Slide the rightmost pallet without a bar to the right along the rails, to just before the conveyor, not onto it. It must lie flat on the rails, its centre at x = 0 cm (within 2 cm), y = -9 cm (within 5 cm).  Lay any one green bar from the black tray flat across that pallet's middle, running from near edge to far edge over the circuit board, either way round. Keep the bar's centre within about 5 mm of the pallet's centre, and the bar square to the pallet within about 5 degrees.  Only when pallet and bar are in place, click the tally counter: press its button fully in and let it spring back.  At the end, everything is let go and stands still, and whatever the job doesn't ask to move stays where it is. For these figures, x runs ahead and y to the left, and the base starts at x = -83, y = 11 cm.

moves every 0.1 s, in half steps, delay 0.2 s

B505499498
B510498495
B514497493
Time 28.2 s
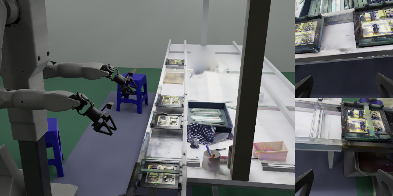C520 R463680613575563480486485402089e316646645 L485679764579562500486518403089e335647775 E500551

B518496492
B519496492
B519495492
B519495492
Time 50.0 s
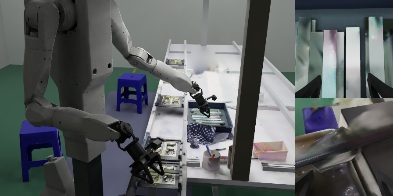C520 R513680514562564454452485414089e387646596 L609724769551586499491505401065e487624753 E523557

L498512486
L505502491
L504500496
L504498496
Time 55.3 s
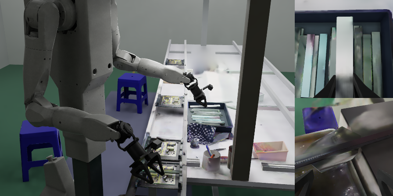C520 R513680514562564454452485414089e387646596 L597699744556583500492506400024e461630757 E523557

L416508371
L424500382
L425502376
L420504367496502502490e450520454
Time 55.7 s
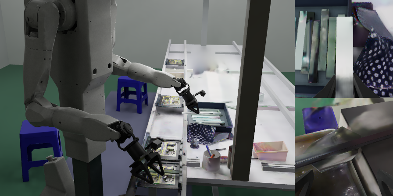C520 R513680514562564454452485414089e387646596 L581700720556583499492505400024e448635750 E523557

L418504373e455516459
L421502376
L430496385500500500490
L427498376
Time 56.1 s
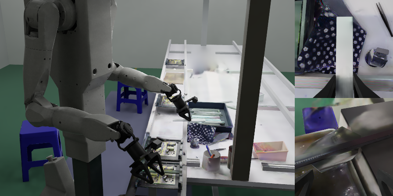C520 R513680514562564454452485414089e387646596 L565701695554584498491504400024e438640740 E523557

L421502364e460514436
L426500370e462512434
L431496377
L438494388500498500490
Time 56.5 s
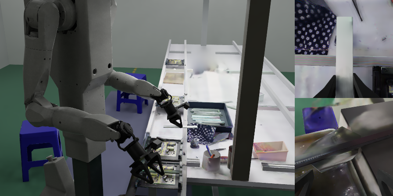C520 R513680514562564454452485414089e387646596 L549702671553585498491504401024e429642728 E523557

L441496392
L448506405496500502490
L460514430498500504490e470500437
L473518461e478498452
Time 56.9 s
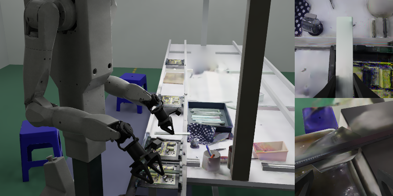C520 R513680514562564454452485414089e387646596 L537701650553585498491504401024e422643716 E523557

L481516474500500504490
L490510483
L501502492
L503498494
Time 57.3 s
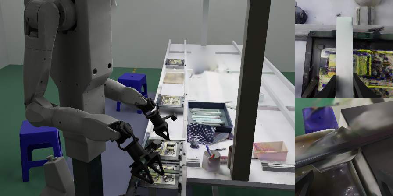C520 R513680514562564454452485414089e387646596 L531704642550586499491504400024e418643708 E523557

L504496496
L502498498
L502498496
hold
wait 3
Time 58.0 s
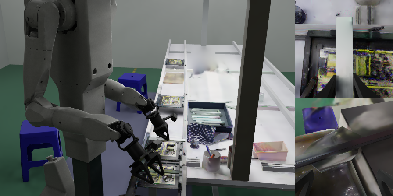C520 R513680514562564454452485414089e387646596 L531705642550586499491504400024e418643707 E523557

hold
L491510493
L484518488
L476524481
Re500500500 L482520488e501500508
L482520486500502500490
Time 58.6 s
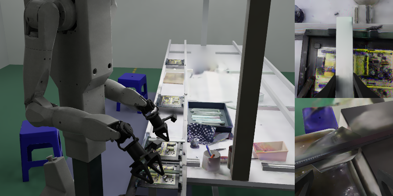C520 R513680514562564454452485414089e387646596 L530706641551586499491504400024e418643707 E523557

Re500500500 L489514493e506502513
L492512497
L491512495
L491508493
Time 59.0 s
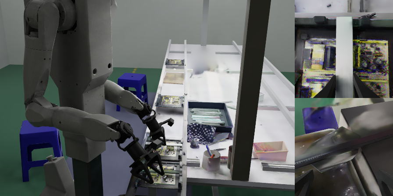C520 R513680514562564454452485414089e387646596 L527709637550586498490503401024e418643708 E523557

L493504495
hold
hold
hold
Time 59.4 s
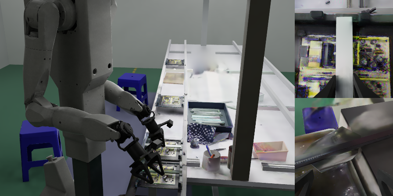C520 R513680514562564454452485414089e387646596 L525711637550587498490504401024e418643708 E523557

L500500502500500500519
L500502502500502500519
L500502500500502500514
hold
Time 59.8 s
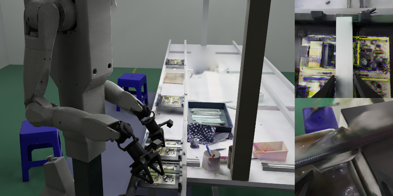C520 R513680514562564454452485414089e387646596 L525711637550587498490504401034e418643708 E523557

hold
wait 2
L500484500498502500500
L502468502496504498500
L518462512494504499500
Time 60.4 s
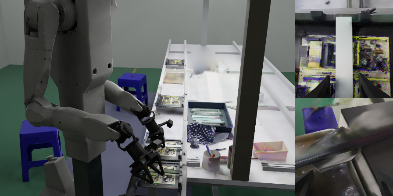C520 R513680514562564454452485414089e387646596 L525711637550586498489504401041e418643709 E523557

L527472527496504500500e504500514
L552484544500504502500e522504514
L565494555502504504500
L586498566503508506500
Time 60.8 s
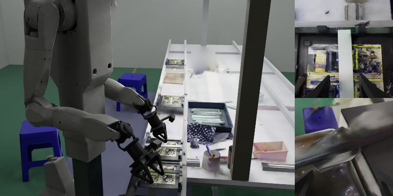C520 R513680514562564454452485414089e387646596 L529704639550586493486500401041e420643711 E523557

L606496576501508506500
L615498585502506504500
L613500585505506505500
L595514571503508508500e607492566
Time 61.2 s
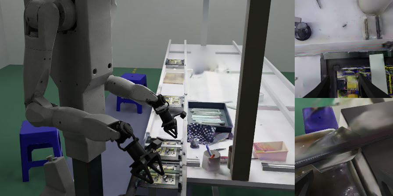C520 R513680514562564454452485414089e387646596 L545704652546589491481500402041e431645718 E523557

L583522559503508508500e607486572
L571530552503508508500e601480569
L567532556505506507500e591478558
L552520544504504504500
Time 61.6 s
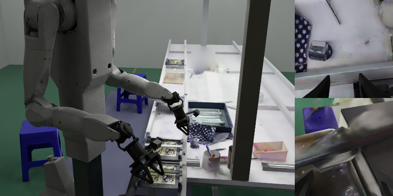C520 R513680514562564454452485414089e387646596 L561708664540591489476499403041e449644728 E523557

L537510526
L515506504e529488521
L502504496e518492516
hold
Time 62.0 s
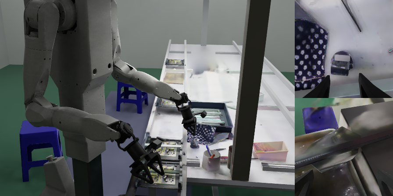C520 R513680514562564454452485414089e387646596 L570712672537592491474501404041e461641735 E523557

L511496511
L505498505
hold
hold
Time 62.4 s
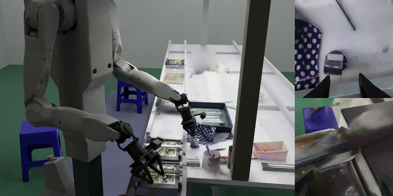C520 R513680514562564454452485414089e387646596 L569712670536593489473500404041e462640737 E523557

L512508503500502502460
L525516507502502504460
L540522511502502504473e562480517
L543522509502504504494e573474522
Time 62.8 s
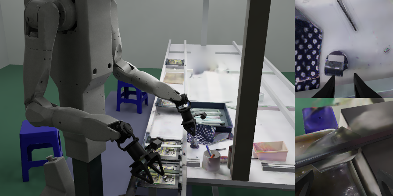C520 R513680514562564454452485414089e387646596 L570714671535593490473500404016e464639737 E523557

L536520514
L532514518
L511510505
L498508496e513492511
